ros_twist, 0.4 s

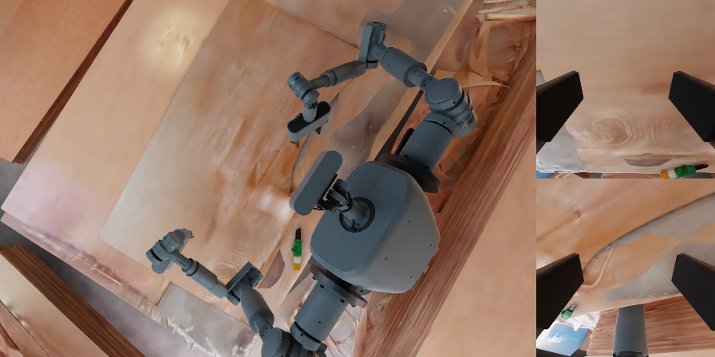R 277 -188 161, -17 13 -98, -39 -92 -5, 88. L 440 411 118, -4 0 -100, 2 -100 -1, 88. Camera 270 90 1455, 3 -5 -100, -83 -55 0

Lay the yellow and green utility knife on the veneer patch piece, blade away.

right_twist: {linear: {x: -0.117, y: 0.161, z: 0.008}, angular: {x: 0.08, y: 0.12, z: -0.27}}
right_gripper: {position: 0.088}
left_twist: {linear: {x: 0.000, y: 0.000, z: 0.000}, angular: {x: 0.00, y: 0.00, z: 0.00}}
left_gripper: {position: 0.088}
